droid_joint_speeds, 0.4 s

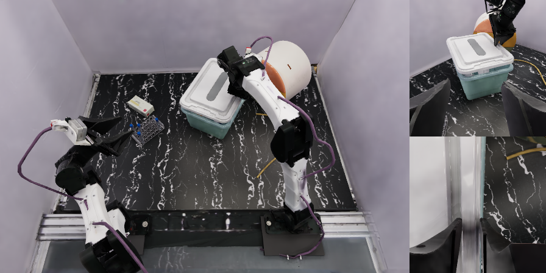R joints 28 122 124 -69 28 49, 448 -132 196, 54 -25 -81, -44 -90 -2, 21. L joints 34 41 23 71 73 -52, 213 245 344, 67 -71 24, -73 -69 0, 58. Camera -179 -1 949, 50 1 -86, 0 -100 -1

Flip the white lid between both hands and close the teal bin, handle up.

[0.00, 0.00, -0.06, 0.04, -0.01, 0.00, 1.00, 0.00, 0.00, 0.00, 0.00, 0.00, 0.00, 0.35]
